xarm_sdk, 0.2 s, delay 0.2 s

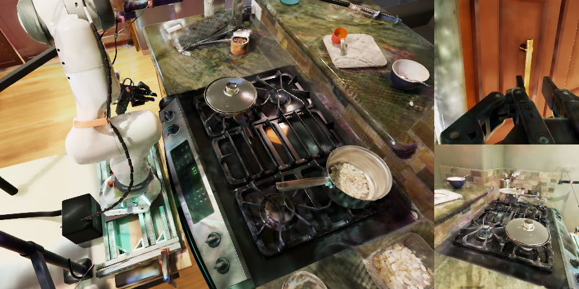R 130 456 -94, 85 5 -53, -53 -4 -85, 28. Camera 122 -515 840, 18 54 -82, 95 -32 0
arm.set_servo_cartesian([129.7, 456.3, -93.5, -122.0, -0.6, -86.3])
arm.set_gripper_position(267)

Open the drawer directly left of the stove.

arm.set_servo_cartesian([133.7, 468.3, -108.3, -116.7, 1.3, -86.2])
arm.set_gripper_position(265)
